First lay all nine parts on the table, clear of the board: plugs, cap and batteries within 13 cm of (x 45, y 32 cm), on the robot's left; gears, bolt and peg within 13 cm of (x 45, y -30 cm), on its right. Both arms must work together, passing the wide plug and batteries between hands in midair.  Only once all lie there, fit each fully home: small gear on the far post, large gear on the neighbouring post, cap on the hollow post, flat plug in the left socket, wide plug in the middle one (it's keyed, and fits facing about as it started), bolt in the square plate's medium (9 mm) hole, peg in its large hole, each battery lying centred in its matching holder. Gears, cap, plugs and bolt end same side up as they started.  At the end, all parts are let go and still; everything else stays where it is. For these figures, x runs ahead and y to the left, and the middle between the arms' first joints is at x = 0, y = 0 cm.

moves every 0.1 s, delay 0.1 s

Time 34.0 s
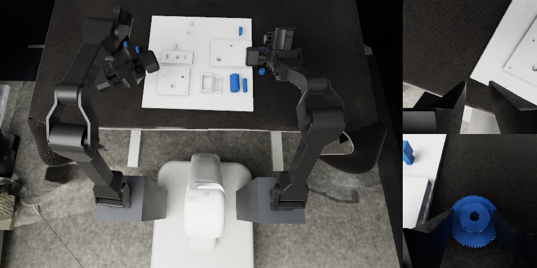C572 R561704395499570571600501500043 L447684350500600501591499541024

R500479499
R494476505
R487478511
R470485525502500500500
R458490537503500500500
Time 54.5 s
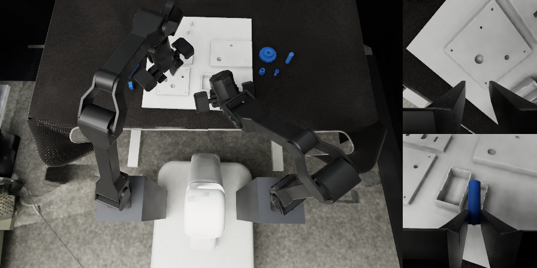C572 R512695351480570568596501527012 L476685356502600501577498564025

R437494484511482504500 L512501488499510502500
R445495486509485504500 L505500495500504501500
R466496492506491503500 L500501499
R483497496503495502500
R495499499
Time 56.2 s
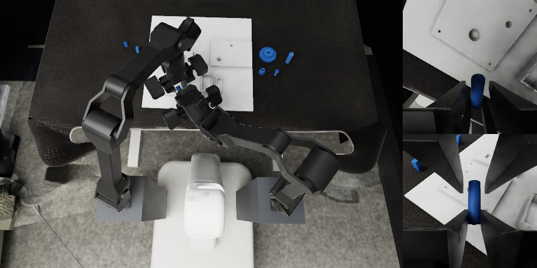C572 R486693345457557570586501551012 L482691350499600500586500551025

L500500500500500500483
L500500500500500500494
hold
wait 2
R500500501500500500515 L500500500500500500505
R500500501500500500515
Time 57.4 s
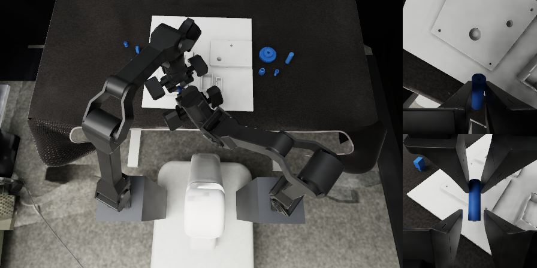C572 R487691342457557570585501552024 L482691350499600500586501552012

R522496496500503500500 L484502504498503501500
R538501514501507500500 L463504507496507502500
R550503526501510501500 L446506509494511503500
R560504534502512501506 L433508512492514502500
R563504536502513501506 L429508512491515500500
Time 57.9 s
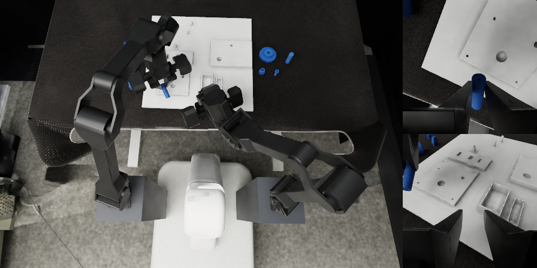C572 R502690345463556574590501543024 L469692353498600495590504544012

R565505537503513501500 L428508512491514498500
R565505537503513501500 L429508512492514497500
R565505537503513500500 L437507512493513496500
R564505537503513500500 L445507510493511496500
R558503534504512500500 L466508506495507496500
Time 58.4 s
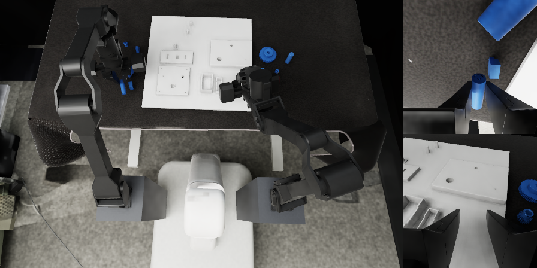C572 R534693364480552583598502522029 L434696358500598482598504521012

R552503530504511499500 L483509503496504498500
R533503518502507499500 L496514502495502499500
R518501509501503500500 L499519501494501499500
R505500503 L500519499494500499500
R502501501 L500517499495500499500
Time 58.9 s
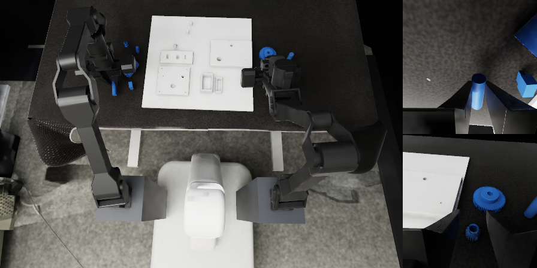C572 R555694376493548587600501507029 L425704360503596471599501514012

L500510500497500500500
L500505501
hold
hold
hold
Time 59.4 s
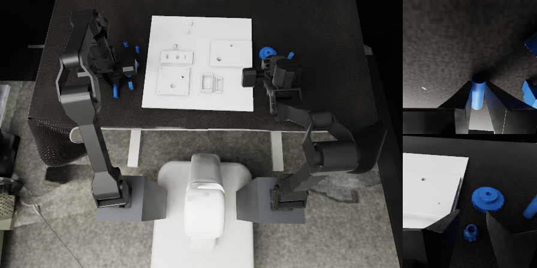C572 R555694376493548588600501507029 L425707360504595468599501514012

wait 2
L500500500500500499514
L500500500499500500514
L500500500499500500509
hold
L500487499504500500500
L501474500508500501500
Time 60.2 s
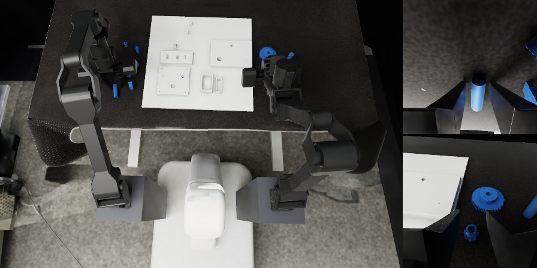C572 R555694376493548588600501507029 L425707360504595468599501514024

L503471504512503499500
L506476508514506497500
L513486518522517494500
L521493529530526491500
L525496535535532492522
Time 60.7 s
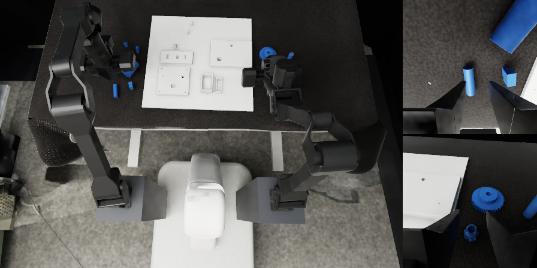C572 R555694376493548588600501507029 L428696364507600494600493498024

L527495537538534495522
L521495529531528498510
L516496520523521500500
L508497510511510500500
L503499503504504500500
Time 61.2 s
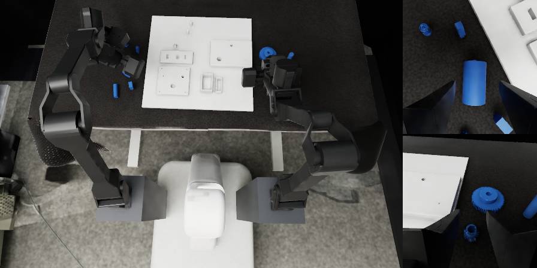C572 R555694376493548588600501507029 L438695378521590537587499451047

hold
hold
hold
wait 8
R499503500 L500504500
R500507501 L499508501
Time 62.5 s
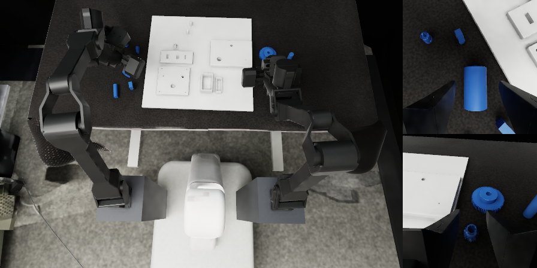C572 R555694376493548588600501507029 L438695379522589539586500450047

R499518500 L500518501
R499525501 L499526501
R499521501 L499522501
R499512501 L500514501
R499505500500500500479 L501505501500500500478
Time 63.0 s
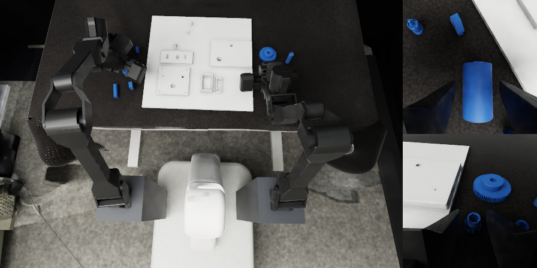C572 R554703377493548588600501507029 L438703379522590539587500450047

R499502500500500500479 L500502500500500500478
R501500500500500500492 L501500500500500500491
L500500500500500500495
L500500500500500500495
L500500500500500500495
L501500500500500500505
hold
R500493500
R500485499
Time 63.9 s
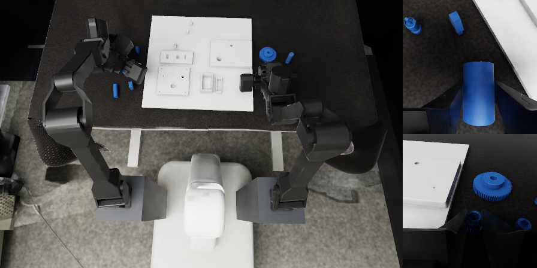C572 R554703377493548588600501507012 L438704379522590539586500450030

R497476502
R495471505
R479480518501497500500
R465491528501494500500
R451496539501492500500
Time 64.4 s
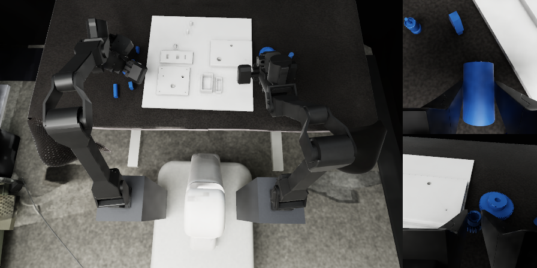C572 R551694379492548587600501508012 L438704379522590539586500450030

R445496545501491500500
R442495547502491500500
R442495547502491500500
R442496547501491500500
R442496547501491500500
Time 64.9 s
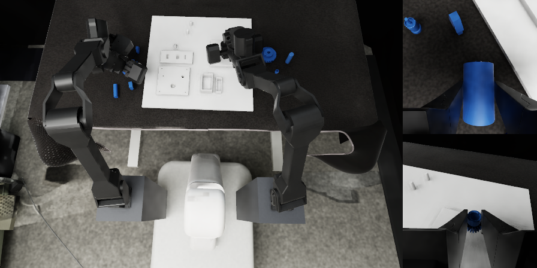C572 R521693403477546586597501525012 L438704379522590539586500450030

R443497546501491500500
R443496545501491501500
R453497537501493501500
R463498529501495500500
R480504516501497500500
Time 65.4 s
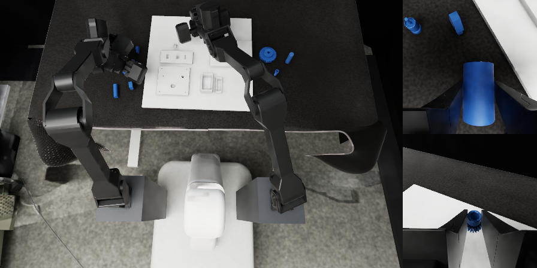C572 R494693424465545582592501538012 L438704379522590539586500450030

R492509507
R499509502
R500506501
hold
hold
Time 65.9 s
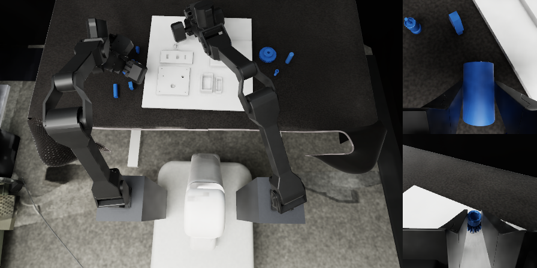C572 R490696427464545582592501540012 L438704379522590539586500450030

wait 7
R500501500
R500503501
R499504500
R500504500498500499500
R501503500497500499500
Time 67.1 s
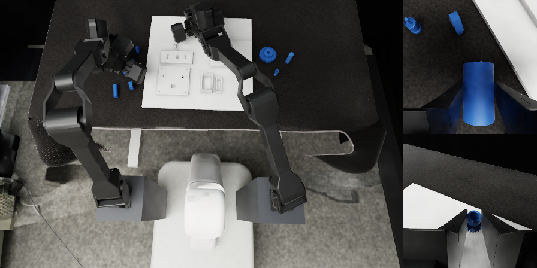C572 R490697427464545582592501540012 L438704379522590539586500450030

R500504500
R500507500498500499500
R500509500
R499510500
R499509500
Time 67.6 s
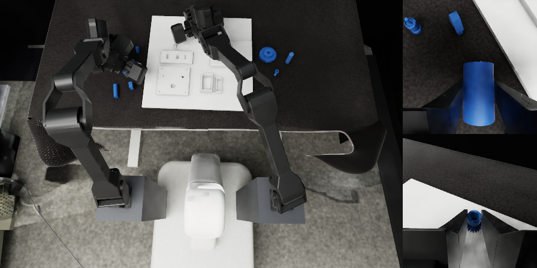C572 R490700427464548580592501540012 L438704379522590539586500450030

R500506502
R500501502
hold
hold
hold
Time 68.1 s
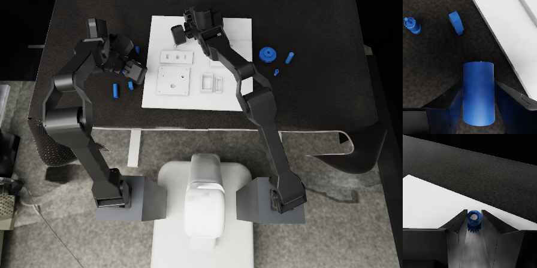C572 R490702427464548580592501540012 L438704379522590539586500450030

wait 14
R500501500500500500515
R500500500501499500515
R500501500500500500509 L499493500
L500485500
R500493500 L504477499500499500500
R500487500 L508473497499498500500
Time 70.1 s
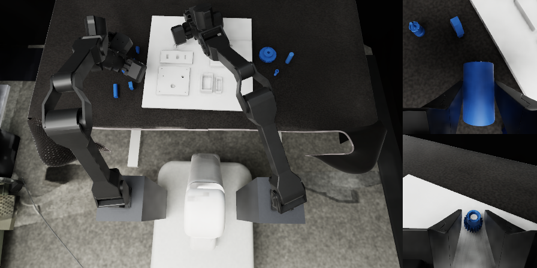C572 R490702427464548580592501540025 L438702379522590538586500450030

R508486498 L526481493497494500500
R514485496500502500500 L543492490495491500500
R534493486499506499500 L560499486495488500500
R550497477498508499500 L567499483496486500500
R562499471497510499522 L571498482498484500500
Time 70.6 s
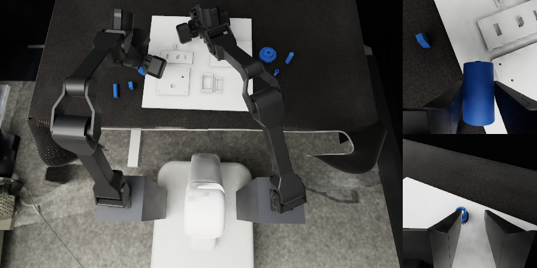C572 R499697423468550581593500536025 L457695375516592535592499462030

R568499469496511499522 L571498483499484500500
R568498468497512499509 L571497484501484500500
R568499468497512499500 L571498484503485499500
R567499468497511500500 L563498485505487498500
R568498469496511500500 L555499487505488497500
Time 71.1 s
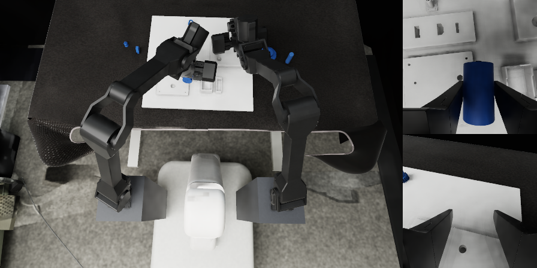C572 R532696408486555582599500517046 L493694367504591540599501487030

R564498471497510500500 L534503493503492498500
R559498472497510500500 L517507497502496499500
R540500480498507500500 L504509500
R524499488499504500500 L502508500
R509499495 L501504500
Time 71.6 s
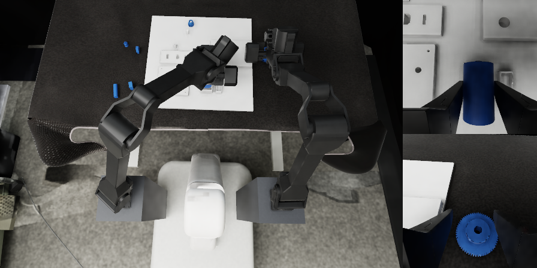C572 R560695395499559581600501501046 L505696364501589545600500497030

R504499499 L500502500
hold
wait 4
R500504500 L500501500
R500506500
R500517500 L501501500
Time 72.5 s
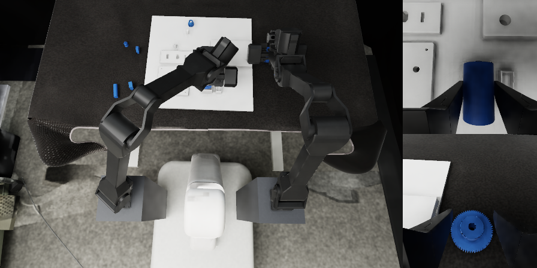C572 R561695395499559581600501501046 L505697364501589545600500497030

R500526500
R500522500 L500504500
R500513500 L500506500
R500505500500500500479 L500508500
R500502500500500500479 L501510500
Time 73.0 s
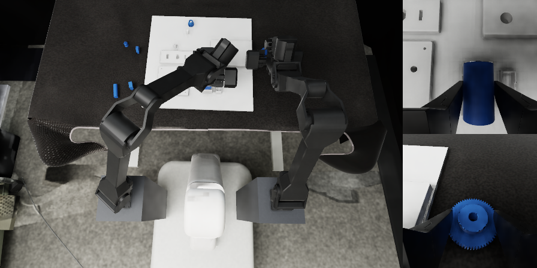C572 R561704395499559581600501501040 L505699364501589545600500497030

R500501500500500500491 L501508500
R500500499500500500495 L500506499
R500501499500500500495 L500502500
R500501500500500500495
R500500500500500500505
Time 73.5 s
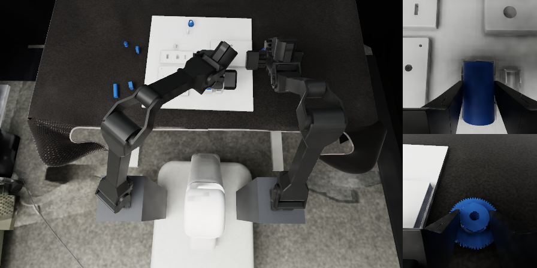C572 R561704395499559581600501501030 L505701364501589545600500497030

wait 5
L500500500500501500514
L500500500500501500514
L500501500500500500509
hold
R500492500 L500491500
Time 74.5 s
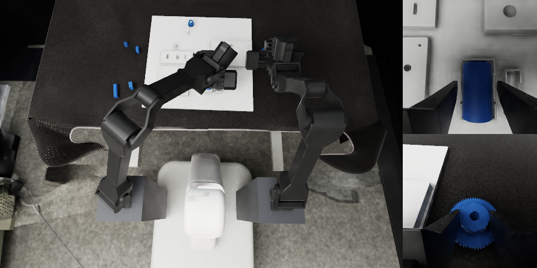C572 R561704395499559581600501501030 L505702364501589545600500497042

R500484500 L500482500
R496476501 L493480504
R492471503500499500500 L487483507
R474480509501495500500 L468491518500499499500
R458490514501492500500 L454496526500498499500
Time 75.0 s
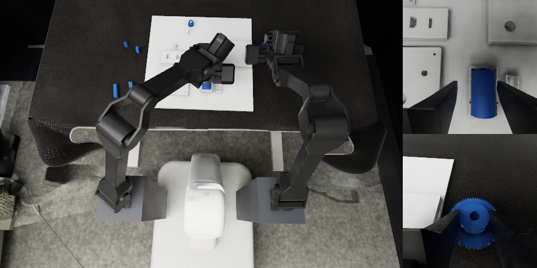C572 R558695395498559581600500502030 L501695367501589545600500497042

R440496519501490500500 L441498533501498500485
R432496522501489500500 L438498535502498500485
R428497523502488501500 L437498536503498499495
R429497523502488501500 L435498537503498500506
R430497523501488500500 L436498536503498500500
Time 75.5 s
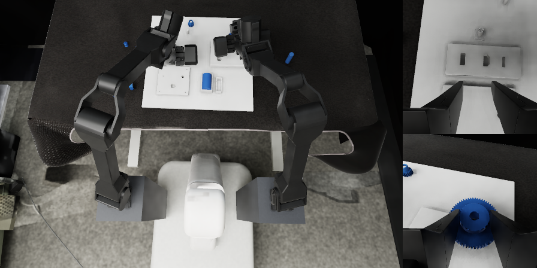C572 R527693405483558580598500521030 L471694383501588547600498502028

R428496522501487500500 L437499537504499501500
R431496522501488501500 L437498537504498501500
R434496522501489501500 L436498536504498502500
R451499517501492500500 L446499531504498502500
R466501511501494500500 L456500526503499502500
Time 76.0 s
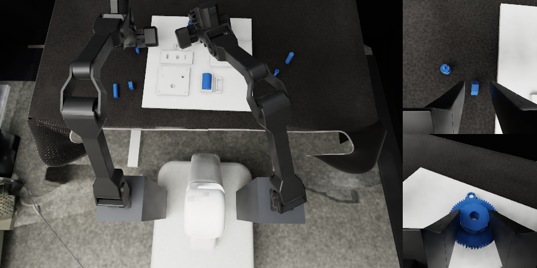C572 R493693415466557575592501540030 L439694400498586552600499506027

R484507505501497500500 L475503515
R495510502 L488505507
R499508500 L498506502
R500503501 L500506501
L501503500
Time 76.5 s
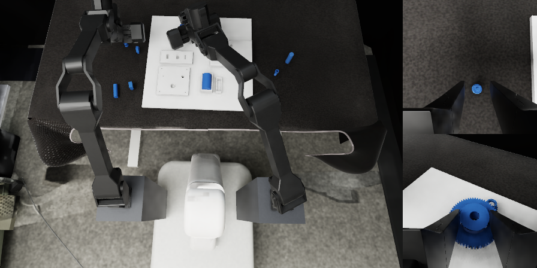C572 R487696417464556574590501544030 L430696406497585553600500506027

hold
hold
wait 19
R500501500 L500503501
R500502500 L499508501
R500504500 L500517501
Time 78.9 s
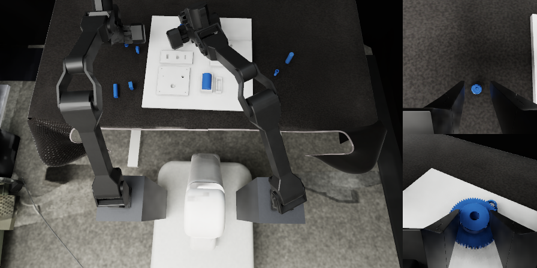C572 R487696417463556575590501544030 L430698406497585553600500506027

R501506499 L500526501
R501504500499500499500 L500522501
R500504499497500499500 L500514500
R500505500 L500505500501500500480
R499507500 L500502500501500500480
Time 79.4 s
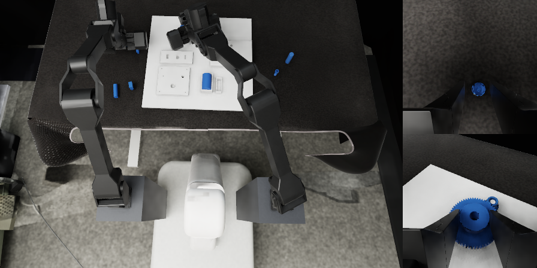C572 R487698417464557574590501544030 L430706406497585553600500506027

R500511501 L500500500500500500493
R501512500 L500500501
R501509500
R501505500
R500504499
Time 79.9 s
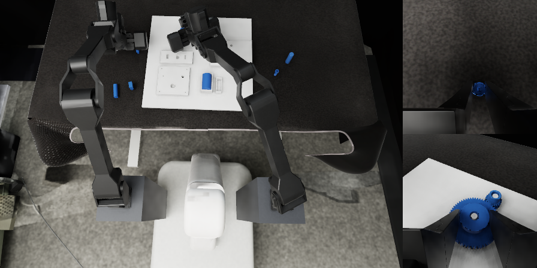C572 R487702417464558573590501544030 L430706406497584554600500506011

R500503499
R500502500
hold
hold
hold
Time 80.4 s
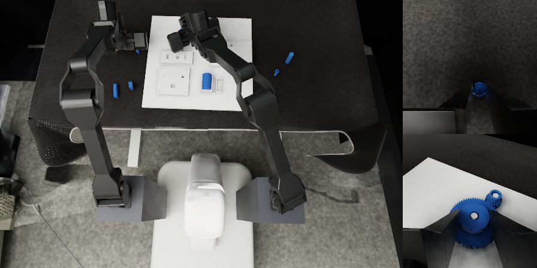C572 R487702417464558573590501544030 L430706406497584554600500506011

R500502499
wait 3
R500501500499500499514
R501500500499500499514
R499500500500500500510
hold
R500492500 L500493500
R501485500 L500485499
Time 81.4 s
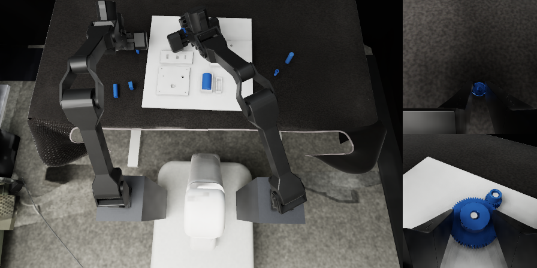C572 R487702417464558573590501544043 L430706406497584554600500506011

R507482497499501500500 L504477498
R512482494499502499500 L508471498501501500500
R531491483496506498500 L527482496502506500500
R548496475494509498500 L544492495504510500500
R561499469493511498483 L562500493505513500500
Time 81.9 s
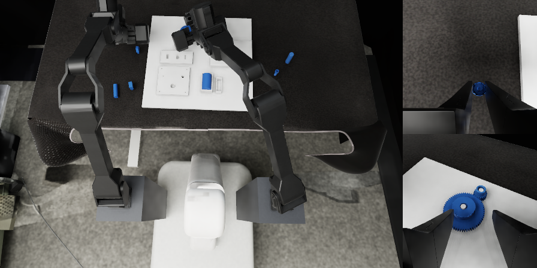C572 R496697412469563572592501539043 L437696405500583555600500501011

R565498466493511497483 L570499493505514500500
R565497464492511497494 L571497493505514500500
R566497464491512498508 L569497493505514499500
R565498465491512499500 L550501495504511499500
R566498465492512499500 L533503496503507499500
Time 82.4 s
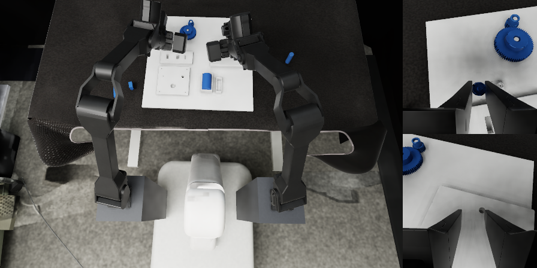C572 R525696397484573567597500522025 L468696402513579560598500478011

R566499464492512499500 L514507499
R565499464491512499500 L505511500
R558498468492510500500 L500508500
R551498472494509500500 L499505500
R532498482496506500500
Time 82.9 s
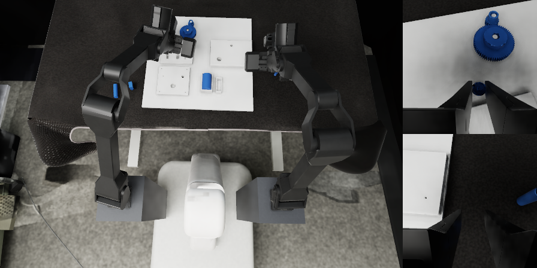C572 R560695378500583556600501499025 L476699402518577561596500473011

R516498491498503500500
R504498498
R502498500
R500498501
hold
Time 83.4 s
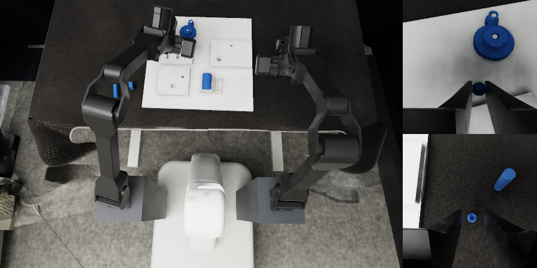C572 R567695375502584554600501495025 L476699402518577561596500473011

hold
R500498501
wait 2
R500503500 L500501500
R500506500 L500503500
R500517500 L500504500
R500526501 L501505500
R500522500 L501504500
R500513500 L500502501
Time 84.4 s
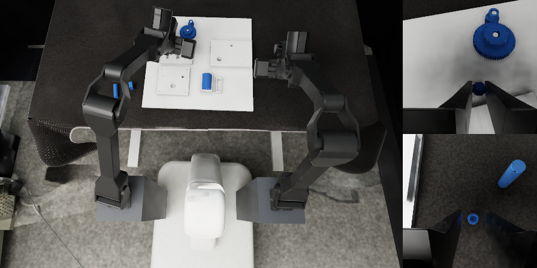C572 R567701375502584554600501495025 L476701402518577562596500473011

R500505500500500500482 L500501501499500500500
R500502500500500500482 L500502501
R500501500500500500494 L500502501495500502500
L500502501491500503500
L500500501492500502500
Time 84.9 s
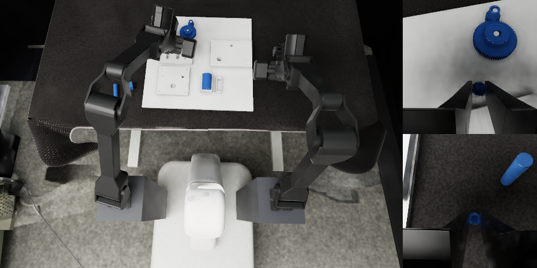C572 R567703375502584554600501495009 L477701402517580558596500473011

L500501500494500502500
L500502501497500501500
L500504500
L500503500
L500503499
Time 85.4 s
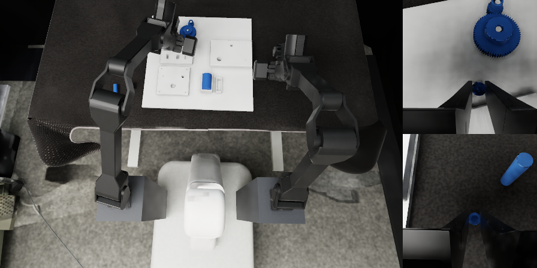C572 R567703375502584554600501495009 L477702403515584552596500473011

L499502500
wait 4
R500491499 L500501500500500500514
R500482499 L500500500500500500514
R498468500 L500501499500500500509
R495460501501499500500
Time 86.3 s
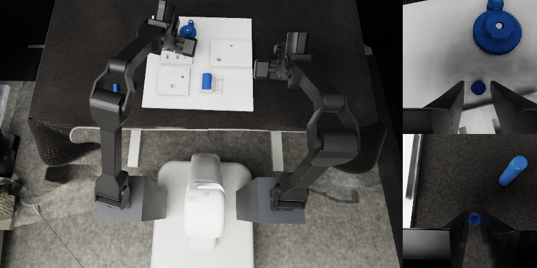C572 R567699374502585553600501495009 L477703402515585551596500473026

R477472500499494500500 L500488500
R461487500498491500500 L500477499
R441496499498486499500 L493475499500498500500
R431498499497484499500 L486479498
R425498499497483499500 L464490497500493500500
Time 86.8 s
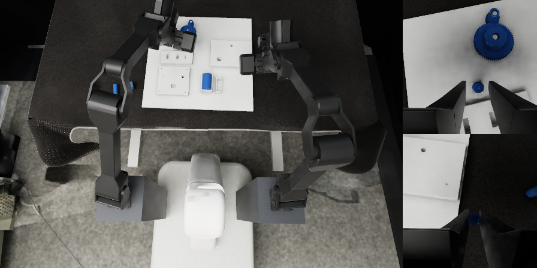C572 R548691374494586550599500511009 L475696402514585551596500474024

R426497498497483500500 L446497496500489500500
R426497498497483500500 L435501496500487500500
R425497499497483499500 L434500495501487500500
R425497499497483498500 L451500496501490500500
R425497498497483498500 L467501497500493500500
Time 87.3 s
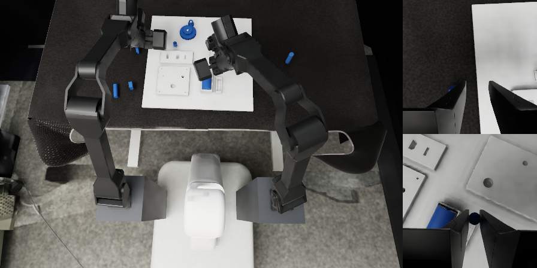C572 R511691372482589541592501540009 L448694400504585553600500492024

R433497498498485499500 L486502499
R441498498498486499500 L495502500
R463505499499491500500
R481512500500495500500
R494518501
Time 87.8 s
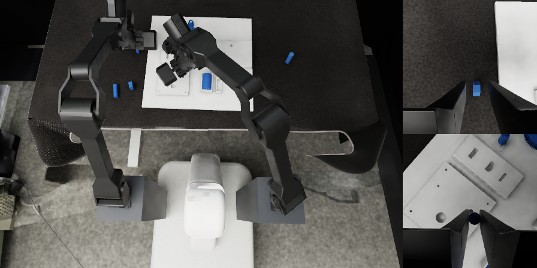C572 R484691370476591532581501559009 L442695399502585553600500497024

R497519501
R498512501
R499505501
hold
hold
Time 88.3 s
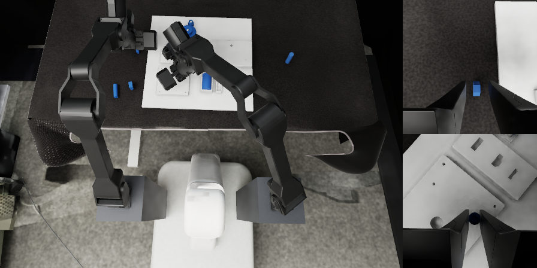C572 R483699371475591532580501560009 L442695399502585553600500497024

hold
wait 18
R500501500 L501504500
R501501500 L501507500
R500504499 L500517501501499500500
R500505500 L500525502
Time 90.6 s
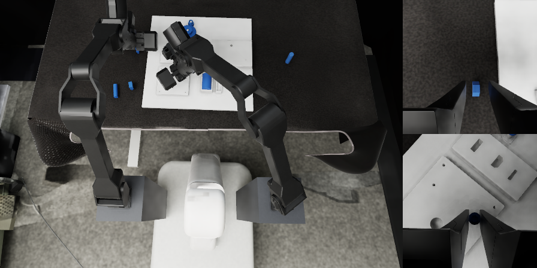C572 R483699371475591532580501559009 L442697399502584554600500496024

R500502501 L500523501
R499501501 L500514500499499500500
R499502501 L499505500500499500481
R499501502 L500502500500499500481
R500501500505500503500 L500501501500500500493
